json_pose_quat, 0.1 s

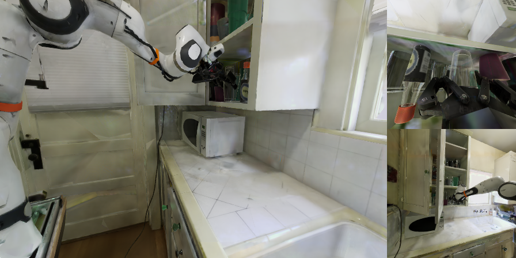R 831 -8 437, 77 -9 -63, 13 99 1, 75. Camera 209 -572 390, 56 80 -20, 82 -57 0
{"arm": {"position": [0.831, -0.008, 0.437], "rotation": [0.430, 0.059, 0.901, -0.021], "gripper": 0.075}}

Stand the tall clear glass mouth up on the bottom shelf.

{"arm": {"position": [0.834, -0.016, 0.434], "rotation": [0.429, 0.058, 0.901, -0.029], "gripper": 0.035}}
